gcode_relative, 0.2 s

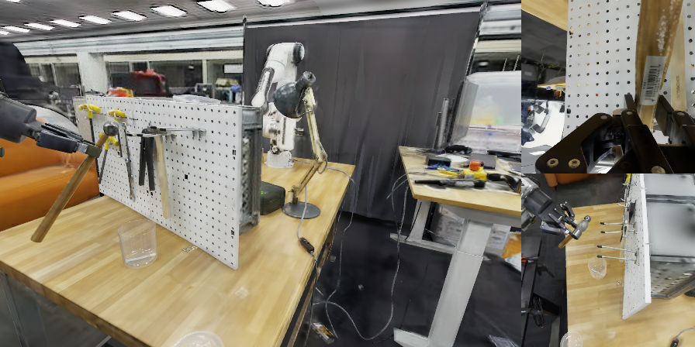R 442 97 306, 76 -46 -47, 52 85 1, 24. Camera 150 -494 433, 83 48 -29, 51 -86 3

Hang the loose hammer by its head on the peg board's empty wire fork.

G91 G1 X7.4 Y-22.8 Z12.5 A-4.3 B-7.2 C2.8 S0.0
